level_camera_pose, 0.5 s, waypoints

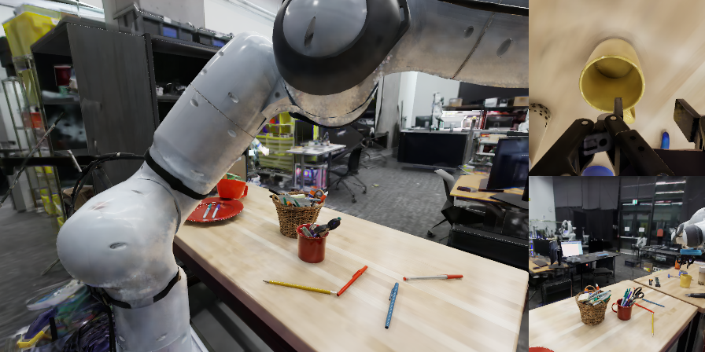R 570 231 143, 16 98 -9, 31 3 95, 48. Camera 409, 0 24 97, 100 0 0
R642558286516598491531503595048

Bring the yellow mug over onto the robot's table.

R645559286515599495531500595048
